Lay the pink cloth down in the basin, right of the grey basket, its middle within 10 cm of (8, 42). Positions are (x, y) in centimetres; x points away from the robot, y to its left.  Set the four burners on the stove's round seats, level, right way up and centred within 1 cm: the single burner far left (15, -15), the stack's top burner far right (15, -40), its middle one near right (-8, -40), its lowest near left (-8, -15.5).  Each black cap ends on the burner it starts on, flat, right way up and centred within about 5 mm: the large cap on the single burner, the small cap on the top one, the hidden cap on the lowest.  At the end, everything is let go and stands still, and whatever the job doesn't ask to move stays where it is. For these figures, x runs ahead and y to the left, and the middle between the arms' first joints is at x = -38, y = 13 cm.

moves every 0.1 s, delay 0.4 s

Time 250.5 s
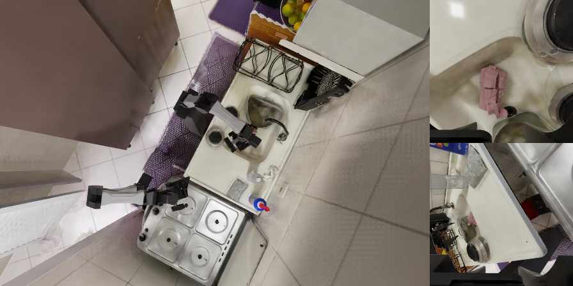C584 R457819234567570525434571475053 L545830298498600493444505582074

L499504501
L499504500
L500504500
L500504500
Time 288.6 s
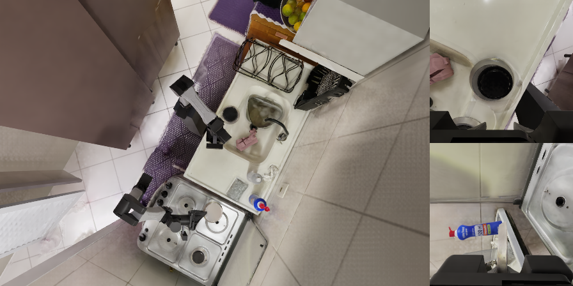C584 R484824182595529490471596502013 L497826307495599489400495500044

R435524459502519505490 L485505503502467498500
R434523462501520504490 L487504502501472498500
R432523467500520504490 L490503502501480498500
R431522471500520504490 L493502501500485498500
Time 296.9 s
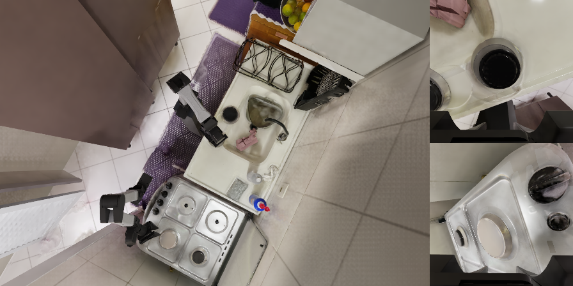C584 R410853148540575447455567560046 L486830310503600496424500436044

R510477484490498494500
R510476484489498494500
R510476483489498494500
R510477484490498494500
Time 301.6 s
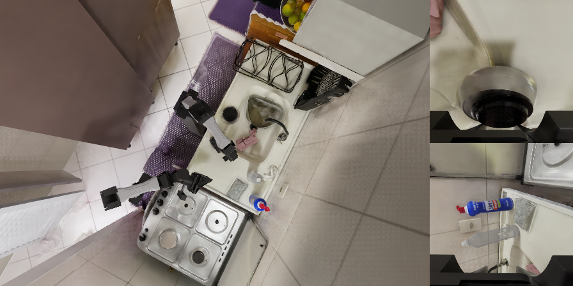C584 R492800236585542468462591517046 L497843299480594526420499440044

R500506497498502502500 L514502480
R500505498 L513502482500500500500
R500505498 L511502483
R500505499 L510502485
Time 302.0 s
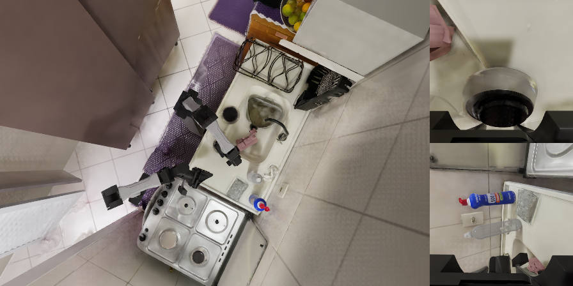C584 R493798240585541468463591517046 L503842292480595526420500440044

R500503500 L508502487500500500500
L507503489499500499500
L506503489
L506502490497499498500
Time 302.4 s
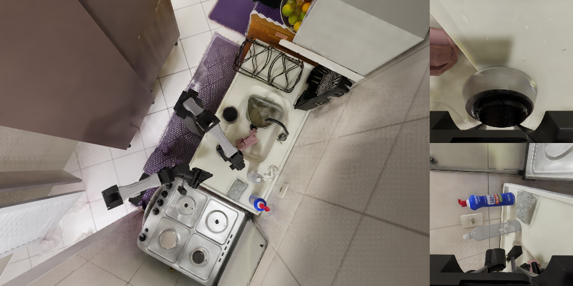C584 R493799240585541467462591516046 L507842287481595525420500440044

L505501489495499498500
L504496490490498496510
L504490489485498494510
L506484487478497491506
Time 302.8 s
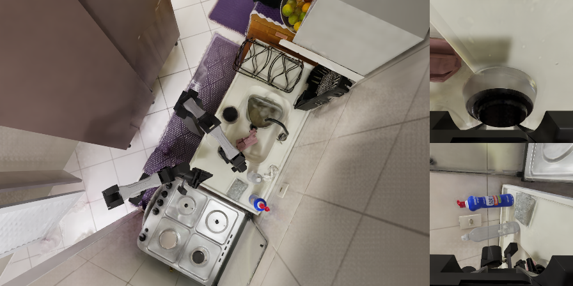C584 R493800240584542466461591516046 L510842283482595524420500440044

L509476485472496489500
L511471484468495488500
L511470484467495488500
L507471485466495490500
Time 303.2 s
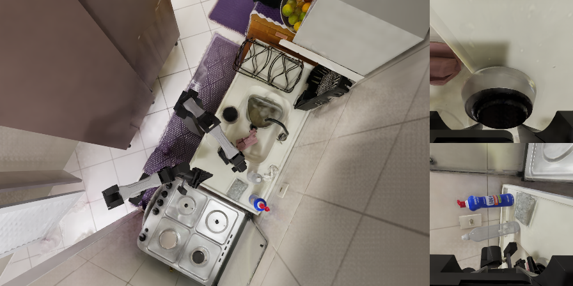C584 R493800240584542466462591516046 L510843283483596521420499440056

L503472486466496493500
L500474488466495499500
L500476489466494503500
L502481491467493510500
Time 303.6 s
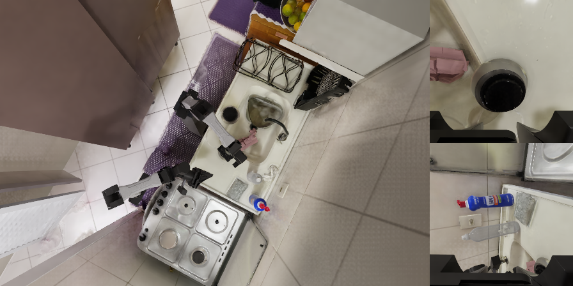C584 R493800240584542466462591516046 L511835283493600494423490436053

L503485493468492515500
L506488493468492520500
L505490495468491523500
L504490496468491525500
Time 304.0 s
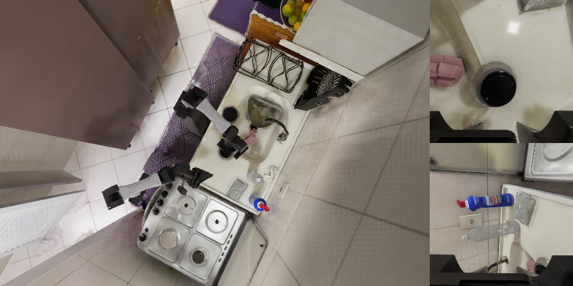C584 R493800240584542466462591516046 L511829284495594465429472436053

L503495497469492527500
L502499499470492528500
L503500501471491527500
L503500502475492524500
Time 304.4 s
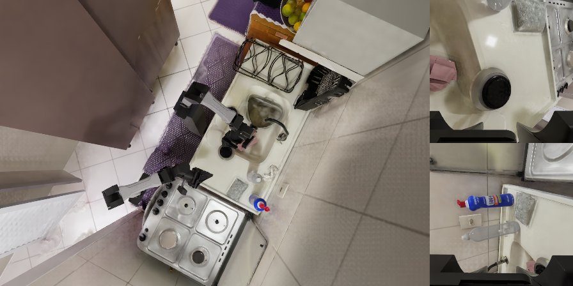C584 R493800240584542466462591516046 L514827286487581442442447438053

L503499502478492521500
L502498500483495516500
L500498500487496512500
L499496498491498508500
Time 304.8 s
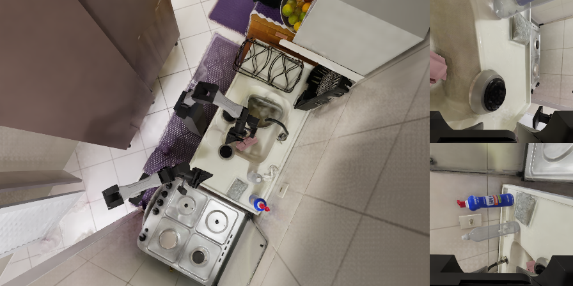C584 R493800240584542466462591516046 L517830288477555420469418452053

L498496498494499505500
L498496498496499504500
L498497499497499503500
L498498499498499503500
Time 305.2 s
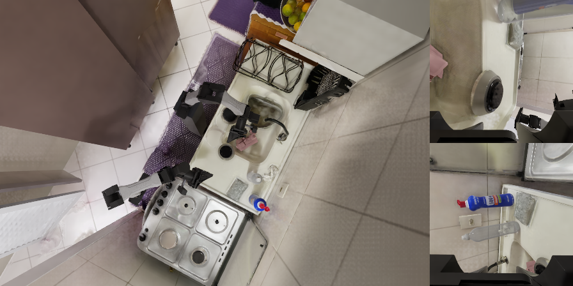C584 R493800240584542466462591516046 L519831290475540412485409462053

L498498499498500503500
L499498499
hold
hold
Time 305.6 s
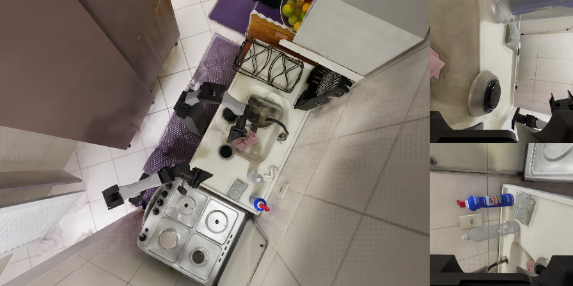C584 R493800240584542466462591516046 L519831289475538411487407465053

hold
hold
hold
hold
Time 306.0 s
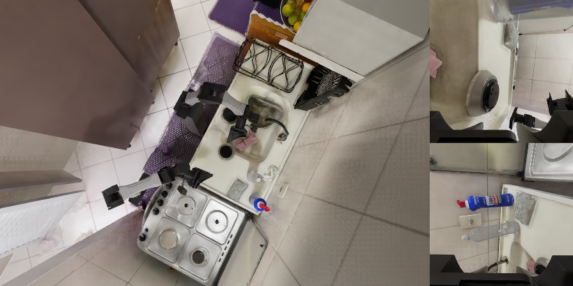C584 R493800240584542466462591516046 L518830289475536410488407466053

hold
L502499500
L502499500
L502500500
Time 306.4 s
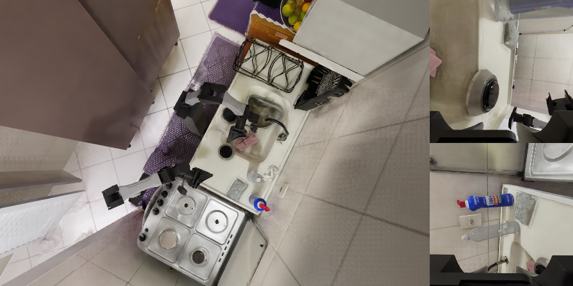C584 R493800240584542466462591516046 L518831289474535410489406466053

hold
hold
hold
L505508498501502499505
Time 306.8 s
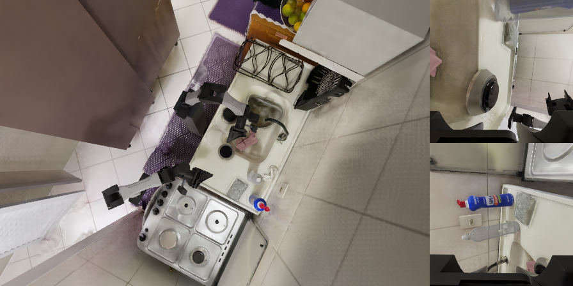C584 R493800240584542466462591516046 L518830289474535410490406466053

L510515496501505499505
L516522493502506499500
L516526491502507499500
L512526492503505498500
L509525492503504498500
L502521493504503498500
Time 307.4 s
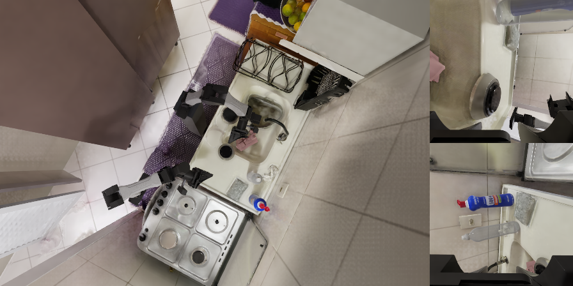C584 R493800240584542466462591516046 L522833288473535410489406467058

L500519492504502498500
L497515490503502498500
L496513488503501498500
L493511486503501499500
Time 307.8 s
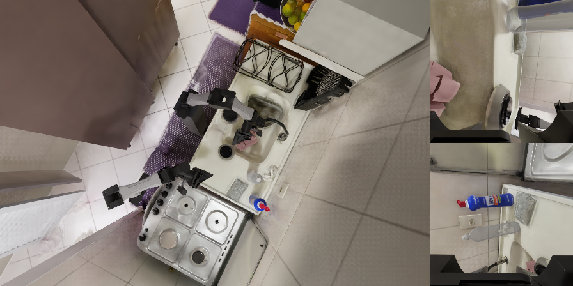C584 R493800240584542466462591516046 L527840287470536411487407467058

L491509485503500500500
L489507485503500501500
L489504485
L491501487
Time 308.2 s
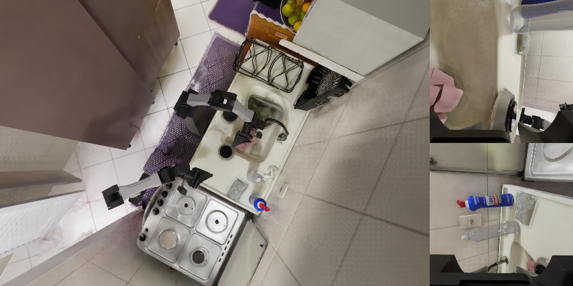C584 R493800240584542466462591516046 L527843284469537412485407467058

L492499488502500498500
L494496491502500498500
L496494493502501497500
L497493495502500497500
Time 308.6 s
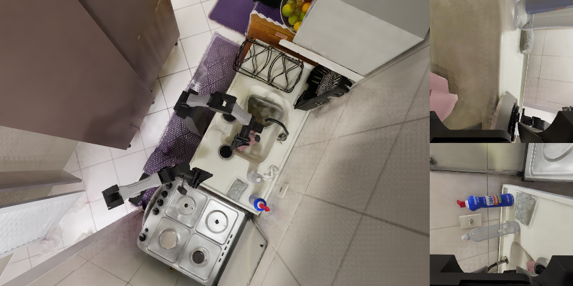C584 R493799240584542466462591516046 L524846280468537413487407466058

L498493497501500497500
L498493497501500497500
L497493498501500497500
L497493498501500497500
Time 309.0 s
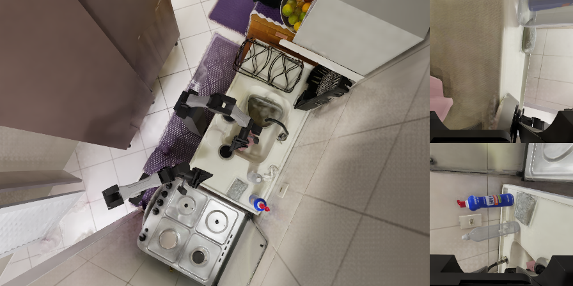C584 R493799240584542466462591516046 L523847277467537413488407465058

L498494498501501497500
L500497498501501498495
L500501499501500499495
L500501500501500499490
